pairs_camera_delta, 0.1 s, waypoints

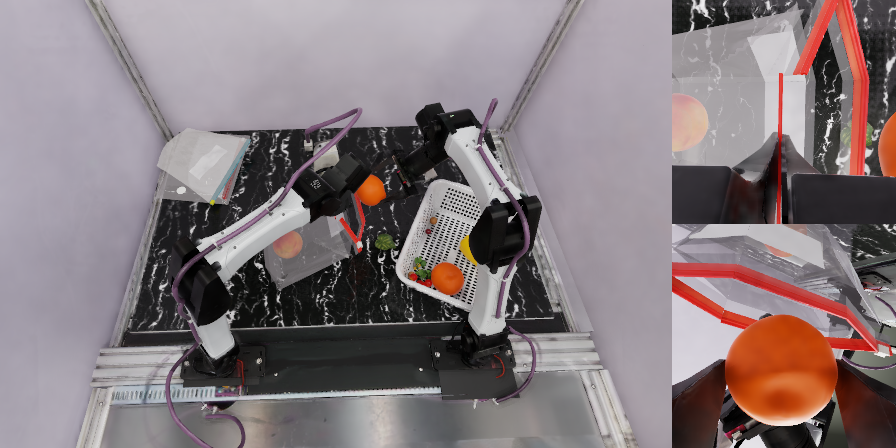R 98 -88 884, -69 45 57, 44 88 -17, 72. L -11 -56 890, -5 -25 97, 97 -22 -1, 1. Camera 954, 0 -51 -86

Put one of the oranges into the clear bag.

R: position x=-11 y=+2 z=-13 rotation rx=-2.5 ry=-2.7 rz=+1.2 grip=-41 | L: position x=+0 y=+0 z=+1 rotation rx=-0.3 ry=+0.2 rz=+0.4 grip=-1
